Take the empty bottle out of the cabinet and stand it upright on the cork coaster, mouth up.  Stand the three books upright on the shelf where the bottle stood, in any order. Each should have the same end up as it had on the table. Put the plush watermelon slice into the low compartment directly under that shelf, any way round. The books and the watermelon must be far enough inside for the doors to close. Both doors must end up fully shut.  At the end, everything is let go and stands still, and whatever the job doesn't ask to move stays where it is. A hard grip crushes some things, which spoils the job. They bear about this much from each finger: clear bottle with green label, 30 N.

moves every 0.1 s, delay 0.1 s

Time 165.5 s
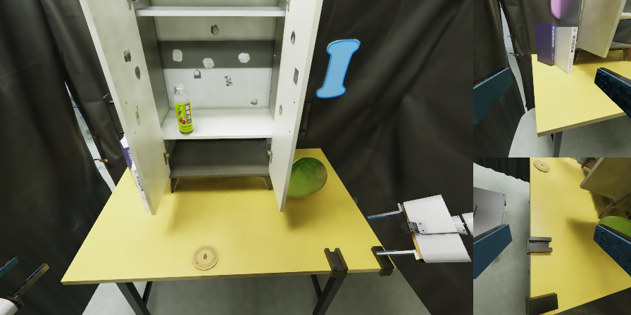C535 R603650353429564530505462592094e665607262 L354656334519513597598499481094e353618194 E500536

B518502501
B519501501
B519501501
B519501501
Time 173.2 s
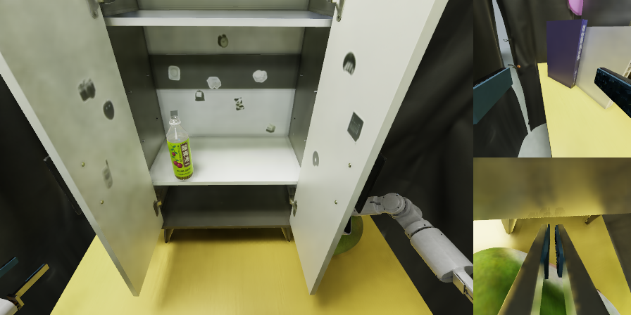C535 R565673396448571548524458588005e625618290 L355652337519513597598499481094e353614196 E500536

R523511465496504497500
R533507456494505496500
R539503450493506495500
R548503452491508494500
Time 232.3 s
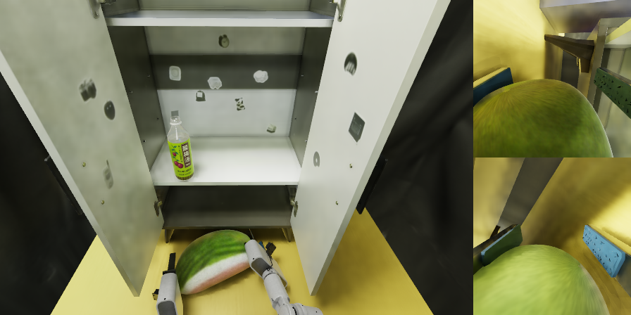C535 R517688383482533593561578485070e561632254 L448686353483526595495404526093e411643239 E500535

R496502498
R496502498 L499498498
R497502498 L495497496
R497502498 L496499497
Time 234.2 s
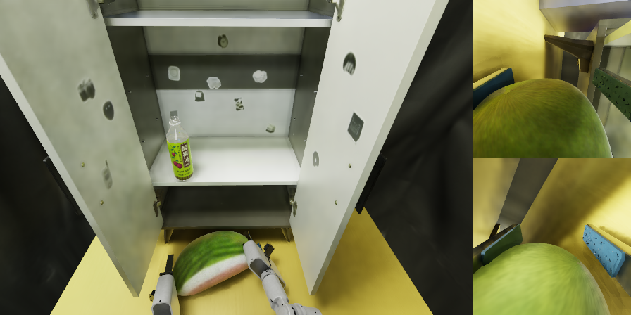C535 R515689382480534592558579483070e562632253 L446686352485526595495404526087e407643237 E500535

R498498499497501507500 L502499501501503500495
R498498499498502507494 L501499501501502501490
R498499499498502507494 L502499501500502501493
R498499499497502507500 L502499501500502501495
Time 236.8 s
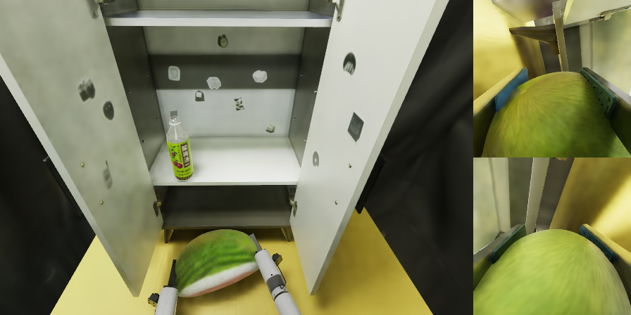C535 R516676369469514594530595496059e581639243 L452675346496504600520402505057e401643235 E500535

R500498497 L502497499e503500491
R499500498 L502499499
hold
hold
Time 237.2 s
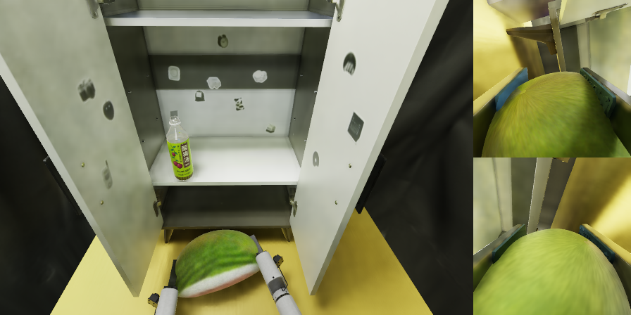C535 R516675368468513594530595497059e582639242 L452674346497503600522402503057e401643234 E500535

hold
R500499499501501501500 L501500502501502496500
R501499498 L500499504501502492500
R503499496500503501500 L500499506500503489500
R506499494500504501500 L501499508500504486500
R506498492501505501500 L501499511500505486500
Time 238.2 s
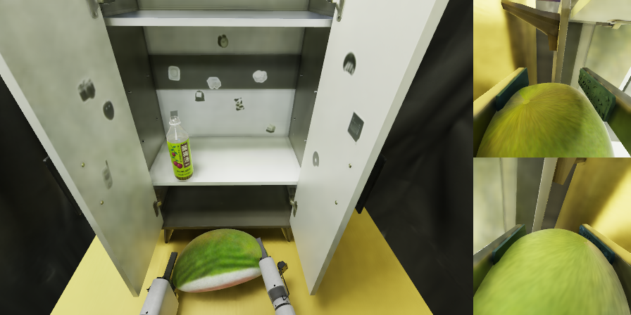C535 R521674364480509597528596497059e576638236 L452674353508501600492400502056e394643240 E500535

R505499493501505501500 L505498511500505497500
R503499493501504501500 L505498509501504498500
R502499495501503501500 L505498507501503499500
R501499497e501500500 L504498505
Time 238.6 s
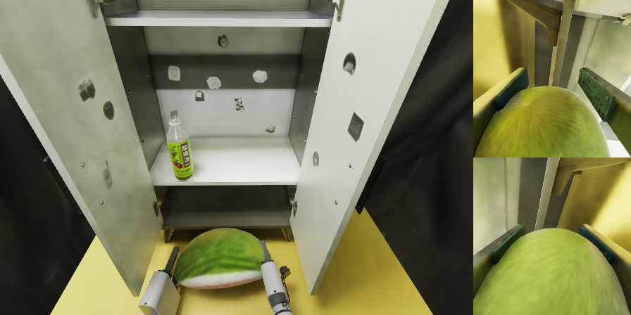C535 R524673361487507599527596496059e573637233 L453673358514500599488401501056e391642244 E500535

R500499497e504501501 L503499503500502499500
L502500501
hold
L502500500
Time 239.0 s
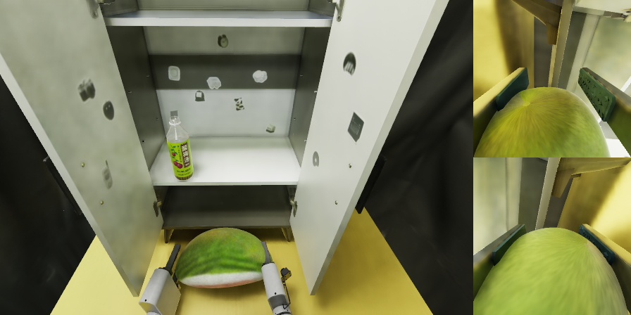C535 R525673361488507599527596496058e573637233 L453673359516500599488401502056e391642245 E500535

L502500500
L502499500
L502499499
hold
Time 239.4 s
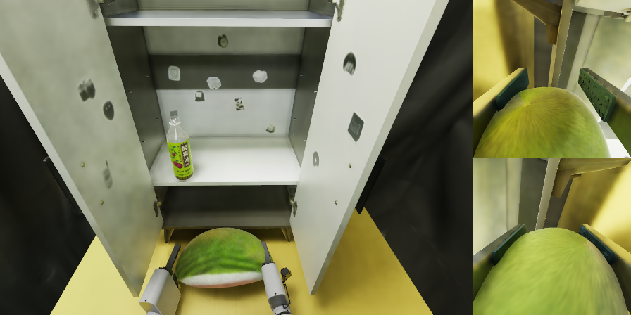C535 R525673361488507599527596496058e573637233 L453673359516500599488401502056e391642246 E500535

hold
hold
R498494500499501500500 L502495500
R498488500 L502489500499500499500
R499478499 L502481500
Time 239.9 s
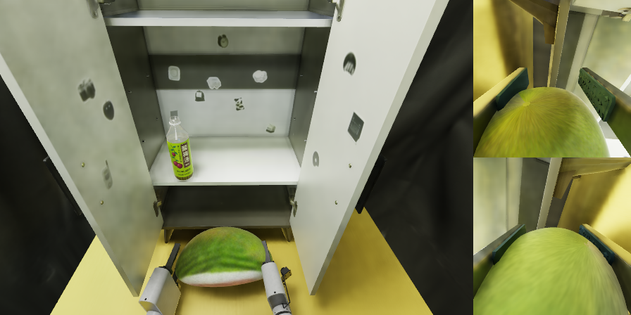C535 R525670361489508599527596496058e572637230 L454669359515499599488401501056e390642244 E500535

R499472498500499500500 L502474500
R498469499500498500500 L502470501499500498500
R499466501 L502470502
R499472504499498501500 L502474505
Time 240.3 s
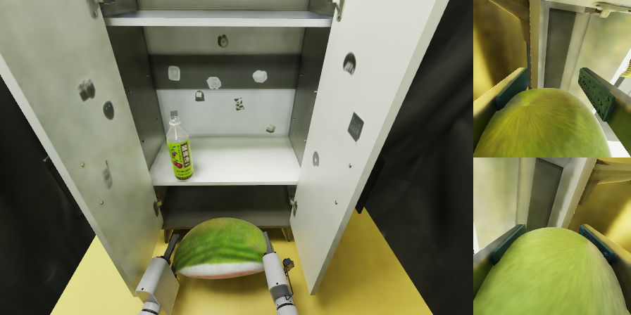C535 R525658361488507599529596497058e570636225 L454659360515500599488401502056e389642241 E500535

R499479507e497499499 L502480508500499499500
R500485516 L503486517e514502503
R500489523 L503490524499499499500
R500494529499501501500 L503494530499498500500
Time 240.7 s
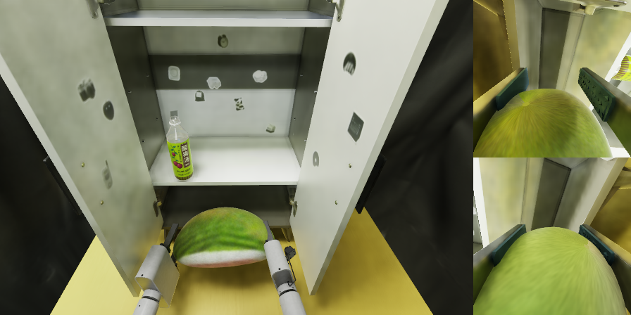C535 R525650367486508599529596496058e567635228 L454651366513501599487401503056e393642242 E500535

R500498533 L502498533
R500500535499502500500 L502499535500498500500
R501500534 L502500534499497500500
R501499534499503501500 L502499533499496500500
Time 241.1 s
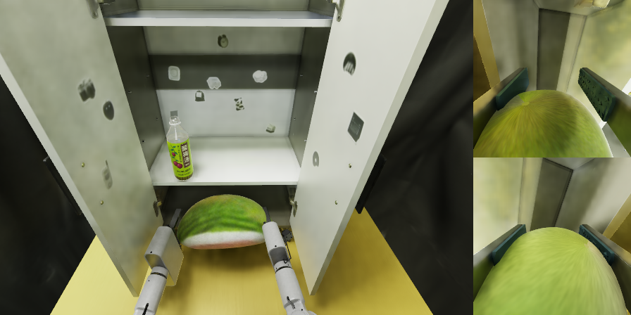C535 R526650380489510599529596494058e563634238 L454651379510502600488401503056e398642251 E500535

R501500535499505501500 L502499534499496501500
R501498533499505501500 L501500533499496501500
R501500532499504501500e493490535 L501498532499496500500
R500500527499503500500e500493532 L502499526499497500500
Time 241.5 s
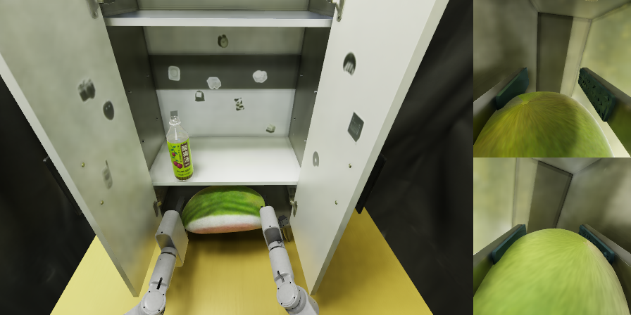C535 R527651395496512599528595490058e558630253 L453652395502504600489401504056e406638264 E500535

R500501524 L502500523499497500500
R500504518499501501500 L502503518e503489524
R500505514 L502506514499500499500e498490522
R498508509 L501507510498500499500
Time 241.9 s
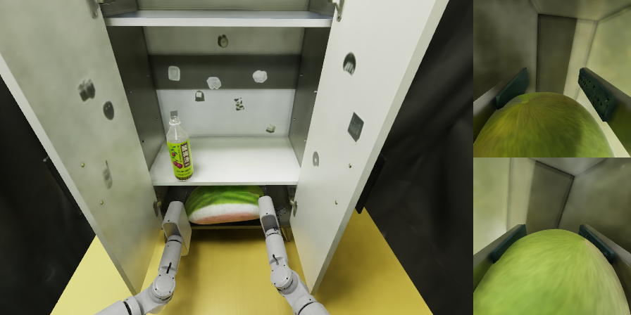C535 R528652404499513599527595488058e559627263 L453653403499505600489401505056e410634272 E500535

R498509505 L502508506
R498505502 L502505502
R498501500 L502502500
L502500500
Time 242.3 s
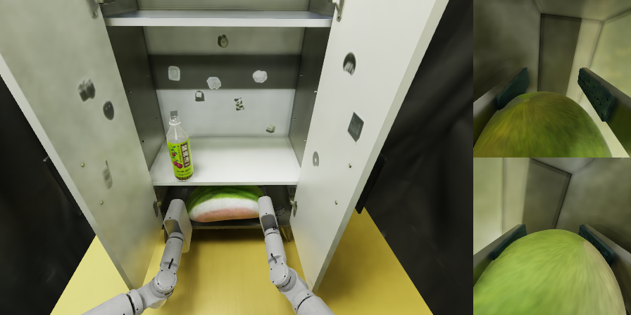C535 R528654405499513599527596488058e560627267 L453654405499506600489401506055e410633275 E500535

L502500500
R498501500 L502500499
R498501500 L502500499
L502501500
L502501500
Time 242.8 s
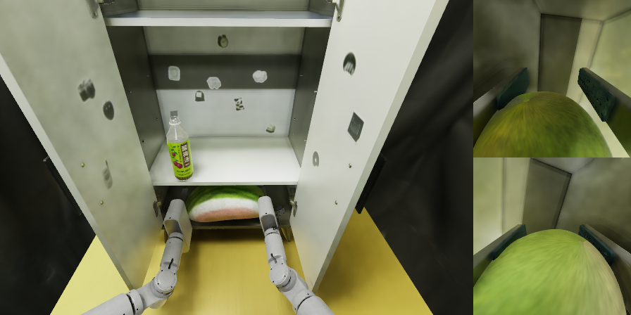C535 R528654405499513599527596488058e560627267 L453654405499506600489401506055e410633275 E500535

hold
R502500500500502502500 L498500499500499500500
R505500500500503503500 L495499499500498500500
R509500499501504504500 L491499499499497500500
R513500498501505505500 L487500498499496500500
R514499496501506505500 L487499496500495500500
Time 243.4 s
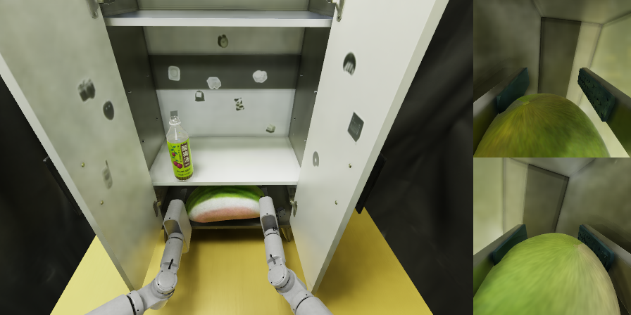C535 R529654405502512599523597488058e559627267 L452654404497507600489401507055e410633274 E500535

R514499494502506506500e505503498 L487499494500495500500e495501500
R508499489501503504500e508507491 L493499487e489503496
R503499484 L497500482
R500500475500499500500 L499500475500501500500
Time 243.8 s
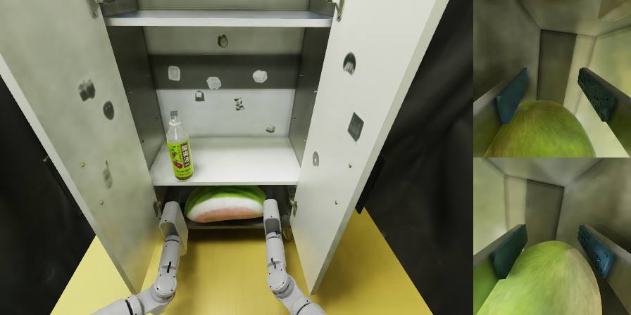C535 R533654400507511599516598488058e560629261 L448653399492507599488401506055e408635270 E500535

R499500468 L499500468
R499501466500499500500 L500501466500501499500
R498500465500498500500 L501501465500502498500e482508478
R495500465500497498500e511508469 L503501465499502496500e482507479
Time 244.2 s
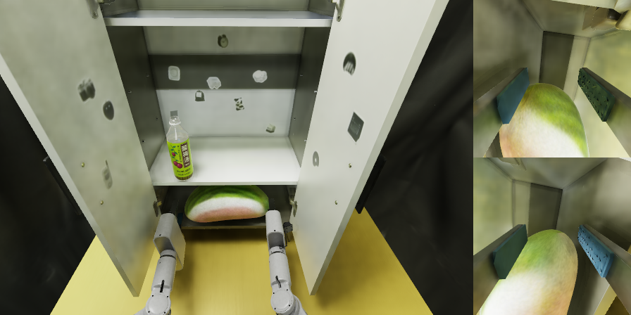C535 R533653388505511599516598488058e561632249 L448653387493507600486401506055e404639261 E500535

R494500465501497496500e514508471 L504501465499503495500
R490499470501496494500 L510501469499504493500
R486499473501494491500 L513501473499505491500
R479500481501491490500 L521501481499507488500
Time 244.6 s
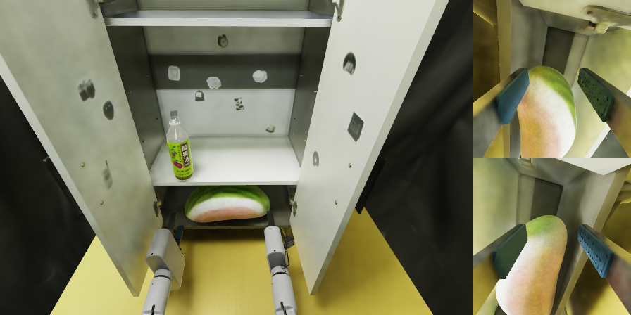C535 R529653374500509600525596491058e565634238 L452653373499508600477403508055e399642253 E500536

R473501488501489488500 L527502487498508487500
R470500497501489487500 L530501496498508486500
R469501504502490488500e508503516 L530502504498508486500e508500502
R478501510502494492500e505502522 L523501510499505490500e513500503
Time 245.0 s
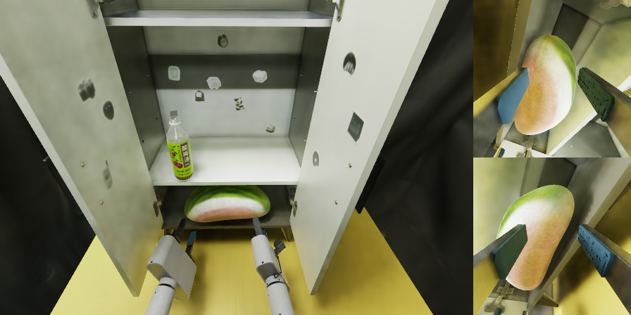C535 R515653370484509598545589499058e568635237 L465653370515509599456411515055e398642251 E500535

R485501514501497494500 L516501513499502493500
R492500509500499497500 L509500509499501497500
R498499502 L502500502
hold
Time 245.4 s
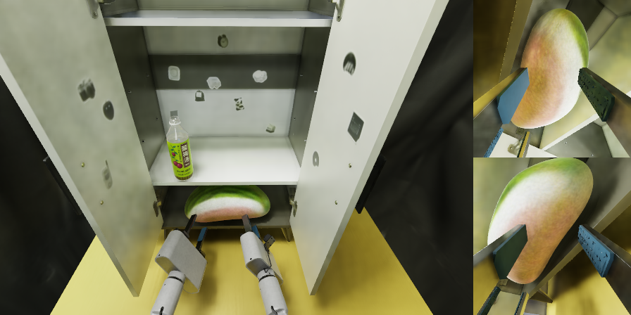C535 R512654374482509598550586501058e568636242 L470653373517509598451414516055e402642253 E500535

hold
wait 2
R501500508 L499500508
R501500516 L500500515
R501499520 L500499519501499500500
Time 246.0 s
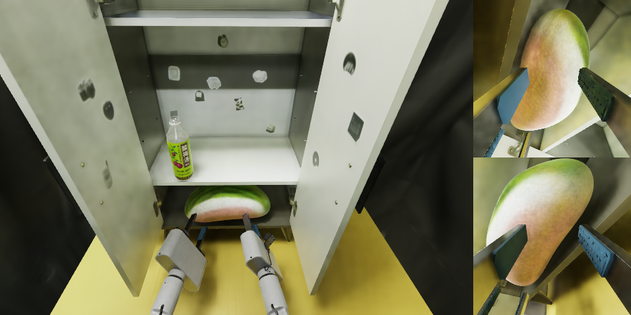C535 R512654377482509598550586501058e568635245 L469654376517509598452414516055e402641255 E500535

R501499520 L500499520
R501499520501501500500 L499498521
R501500520 L499498521500499500500
R501499521 L500499521
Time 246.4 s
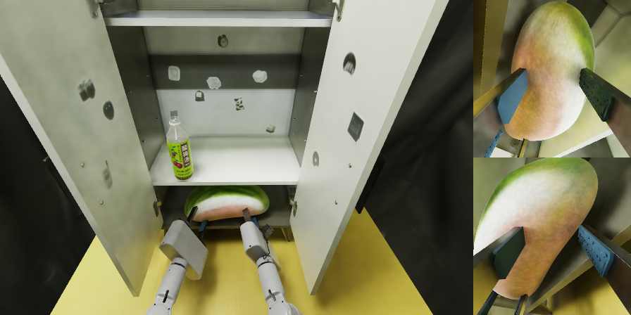C535 R512654385483509598550587501058e568634254 L469653385516508598452414515055e404639262 E500535

R501498521 L500499521
R501498520 L500499520501499500500
R501499519500501500500e503493525 L500499519
R501499516e503493523 L500498516
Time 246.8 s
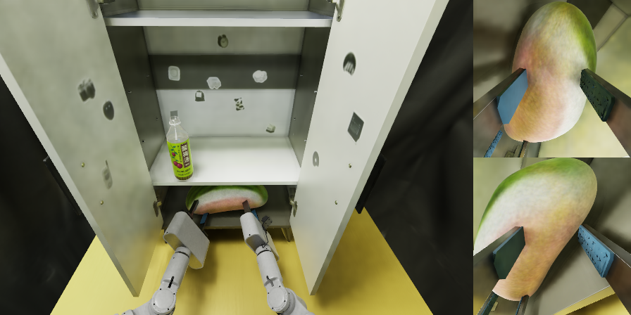C535 R512654393483509598550587501058e567632261 L469654392515508598451414515055e406637268 E500535

R501498514 L500498513
R500499507 L500499507
R500499502
hold
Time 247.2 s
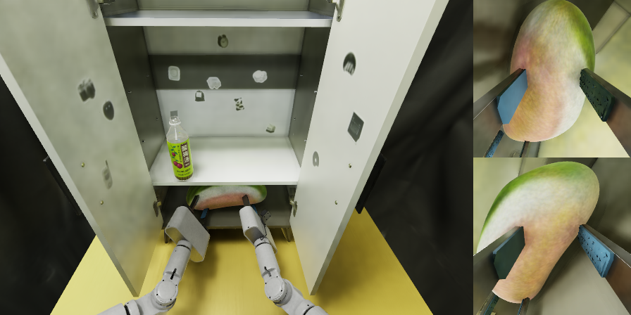C535 R512653397484508598550587501058e568630267 L469653396515508599451414514055e407635271 E500535

hold
R501499496 L498500489
R502499492 L497500478
R503499488 L494503464
R504499485 L492502453
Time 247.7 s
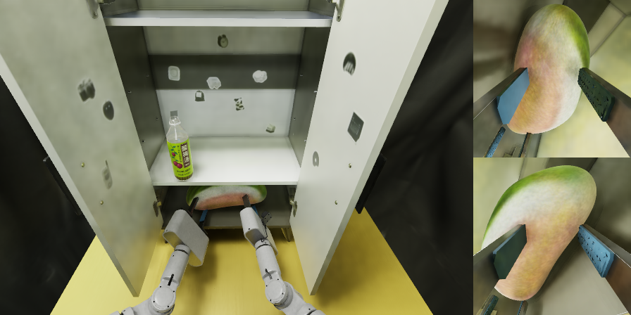C535 R512652395484508598550587501058e568631264 L468653390515507599451414514055e405637266 E500535

R506498479 L494505449497500496500
R508497474 L497506449495500491500
R509498470 L504510456490501483500
R509498469e510508469 L510513463486502476500
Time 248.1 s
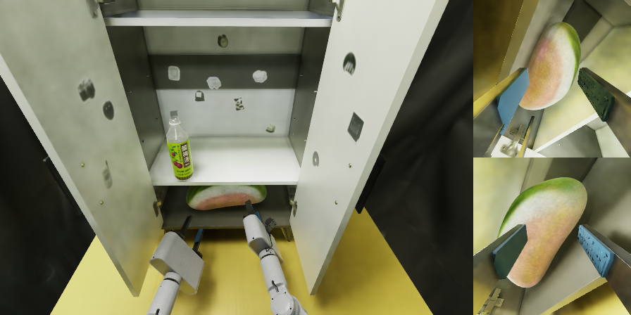C535 R515651386484508598550587501058e570635253 L467654370516511598443420518055e401642249 E500535

R504496475501499499500e511506478 L513515468484501473500
R499493480502497498500 L513515472483500472500
R493486484504494494500 L511515471483499471500
R487483487505492492500 L507515470484499471500e501499467
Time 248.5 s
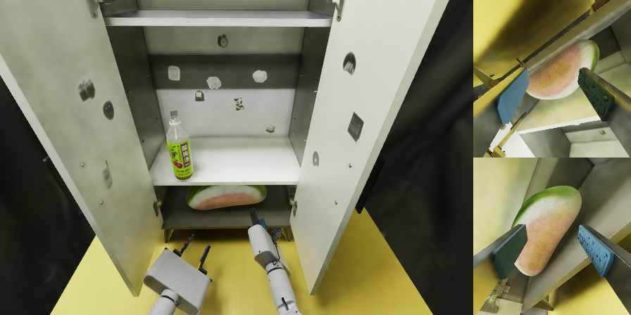C535 R516647375480506598553584506058e575638244 L472661355526526593414462535055e400643234 E500536

R480476491507490490537 L502516469484498471500e497498465
R474471494510488488537 L499517468483497471500
R471470496510488487526 L496517467483496471500
R472469498509489487513 L493516467484496472500
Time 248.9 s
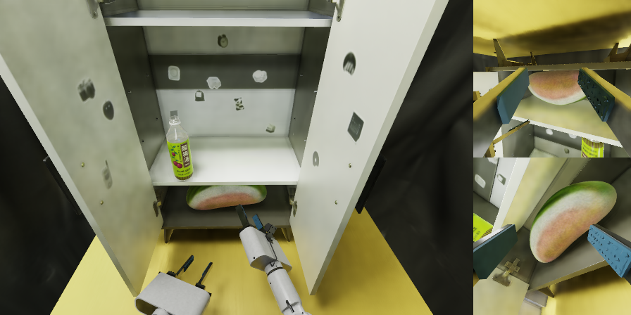C535 R506637372464498593565572526093e579638244 L473667342536534587407512534055e399642220 E500536

R471467499509490487500 L487516466485495472500
R471468500509491487500 L483514467485494472500
R471467501508492487500 L476512467485494471500e487484460
R472467502507493488500 L471510468485493471500e491481460
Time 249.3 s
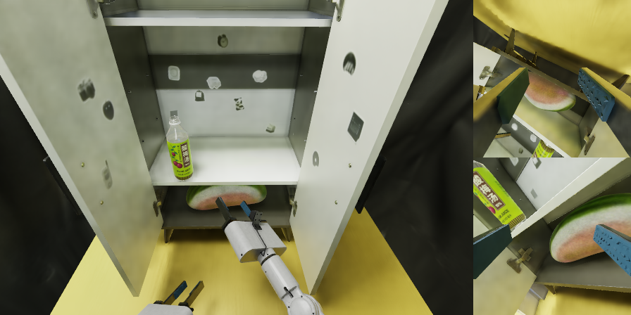C535 R495624371452495588572555543094e576637248 L467672330543535583418553521055e396637205 E500536

R472467503507494488500 L467508470486492473500
R472467504507495487500 L461506470486491471500
R474468507507496487500 L456504473487491470500
R476469509506496487500 L452502475487490470500
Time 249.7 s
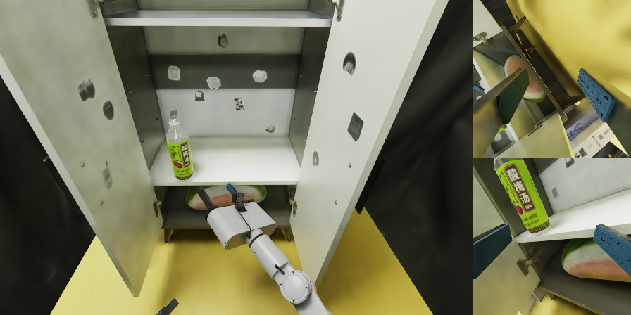C535 R482611372444496582576535554094e564633250 L452675317548531582448586498055e393629189 E500536

R480474509505497489500 L450499482487490471500
R484480508504498492500e490490518 L450496488487490472500
R486482509504498492500e499493523 L448493495488489472500
R487483509504498490500 L447492501488489472500e475489498
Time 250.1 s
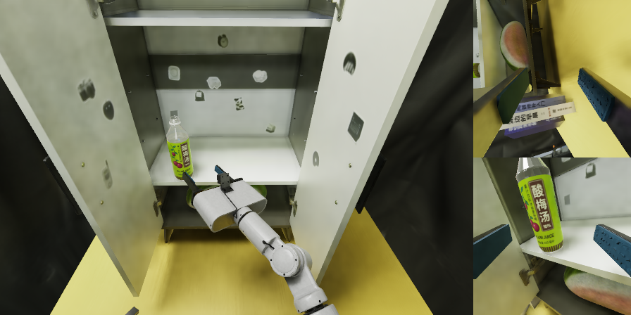C535 R474598376440499580578518560094e554626258 L428673310547523585499597474055e383621182 E500536

R486481511504498490500 L446489509488489472519
R485479514505498489500 L445486515488488472519
R488483513503498491500 L445484520488488472510
R491486510503499493500 L444483523489487472500
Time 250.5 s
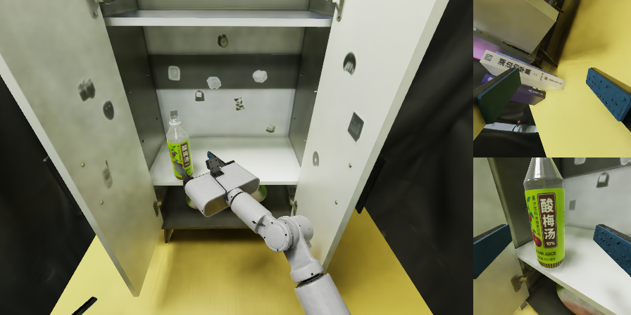C535 R468592382437504578578504562094e554622268 L404669315541521589545580460074e371617184 E500536

R496493505502500496500 L444482525490487472500e476494512
R499498501e511500513 L445483526491488472500
Re514501514 L445482527492488472500
L444481528492487471500
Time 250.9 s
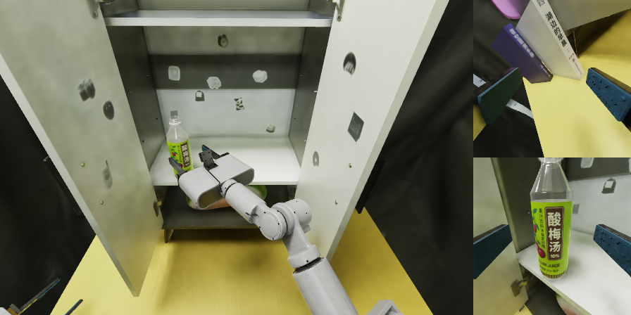C535 R466589382437504578578502563094e555620274 L383661324533517593578551463074e360614189 E500536

R502500502 L445481528493487472500
L446482528494488472500
Re513500512 L458486522496491479500
Re516500515 L469489517498493485500e493500511
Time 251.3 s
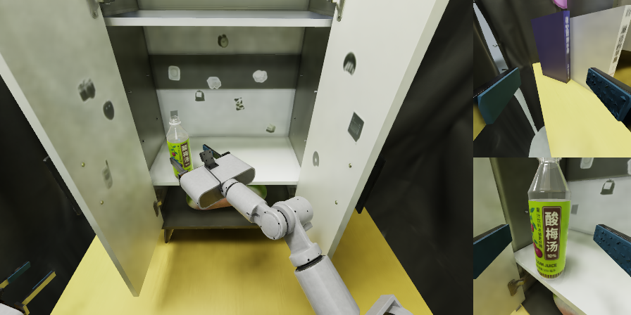C535 R466590382437505578578501563094e557620276 L360654335522514596597510476074e350611196 E500536

L485494509499496492500e499503505
L497498502
hold
hold
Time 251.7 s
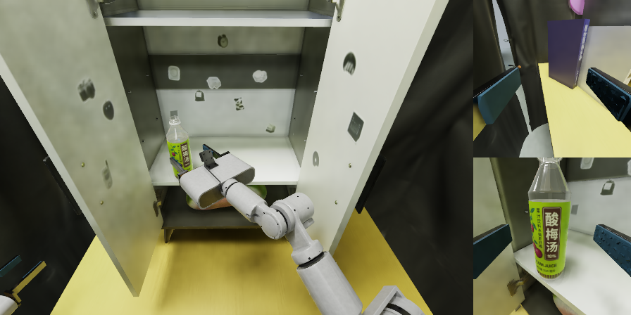C535 R466589382437505578578501563094e560620278 L354652338519513597598499481074e349611198 E500536

hold
hold
hold
hold
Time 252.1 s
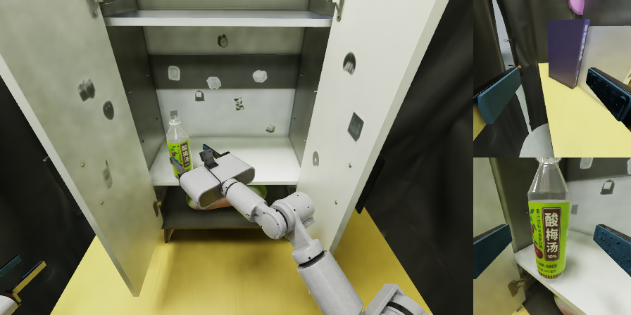C535 R466589382437504578578501563094e560620279 L354652338519513597598499481074e349611198 E500536

hold
R492500510
R483500521499499500500
R480499526e497476528
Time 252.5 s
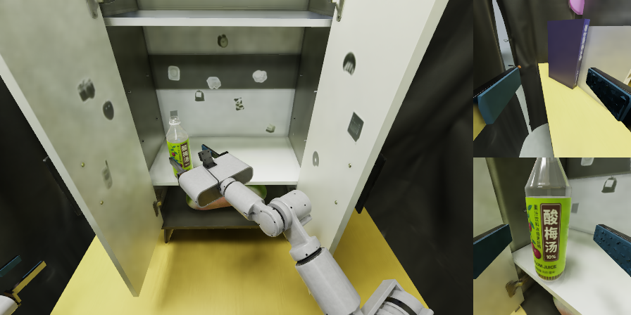C535 R464591385437506577578500563094e560618282 L354652338519513597598499481074e349611198 E500536

R479497527e496472528
R484498521
R488497514
R494497507500500500495
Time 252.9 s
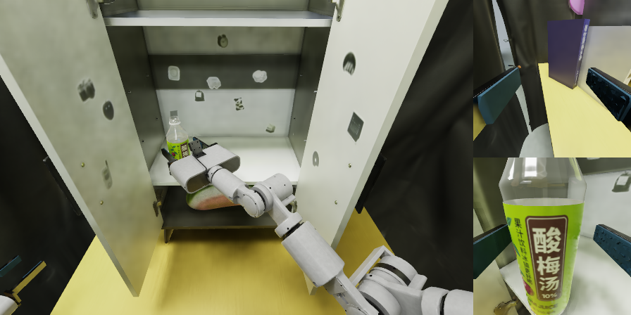C535 R456591396437506577577500563094e558608291 L354652338519513597598499481074e349611198 E500536

R499498502500500500495
R500500500500500500493
R500500500500500500493
R500500500500500500493
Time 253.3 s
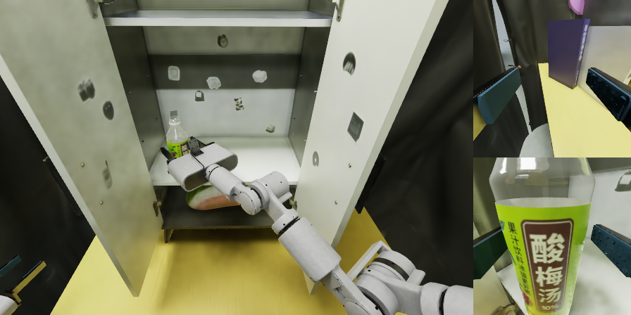C535 R455591396437506577577500563087e557606292 L354652338519513597598499481074e349611198 E500536

R500500500500500500493
R500500500500500500493
R500501500500500500493
R500500500500500501493
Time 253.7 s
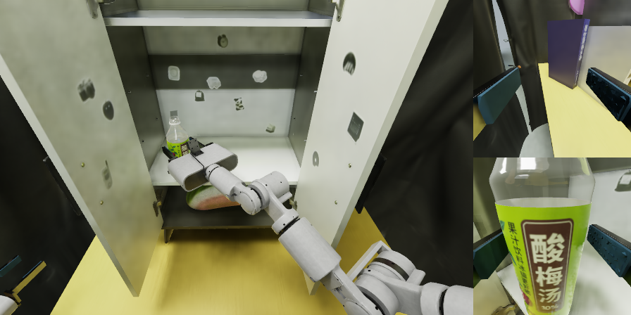C535 R455591396437506577577500563077e557606292 L354652338519513597598499481074e349611198 E500536

R500500500500500500493
R500500500500500500493
R500500500500500500493
R500500500500500500493
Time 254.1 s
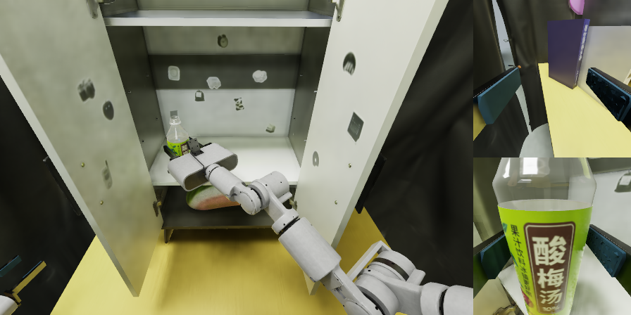C535 R455590396437506577577500563069e557606292 L354652338519513597598499481074e349611198 E500536

R500500500500500500493
R500500500500500500493
R500500500500500500493
R500500500500500500493
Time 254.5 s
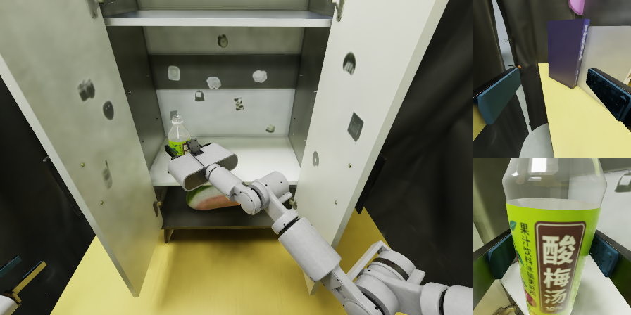C535 R455590396437506577577500563062e557606292 L354652338519513597598499481074e349611198 E500536

R500500500500500500495
R500500500500500500495
R500500500500500500506
hold
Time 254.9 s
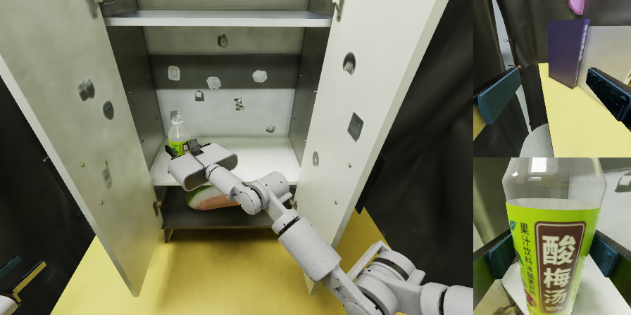C535 R455590396437506577577500563062e557606292 L354652338519513597598499481074e349611198 E500536

hold
hold
R502492497
R505484493
R511488485
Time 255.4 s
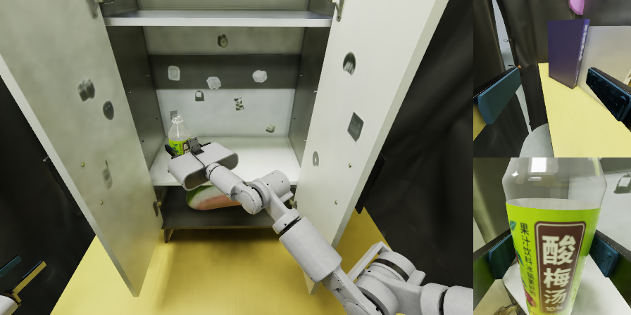C535 R456588395437506577577501564062e557608291 L354652338519513597598499481074e349611198 E500536

R516495479e516517494
R513510471500503500500e510525480
R510521465501505499500
R504527466500505500500
